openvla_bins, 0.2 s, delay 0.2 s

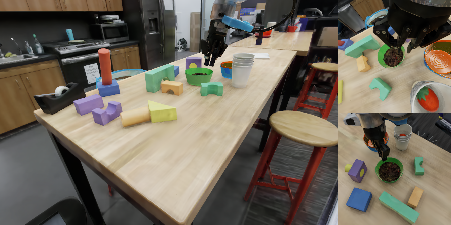R 175 -214 745, -17 91 37, 83 -6 55, 29. Camera 262, -4 -87 -49

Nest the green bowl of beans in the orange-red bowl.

128 132 131 128 128 128 81
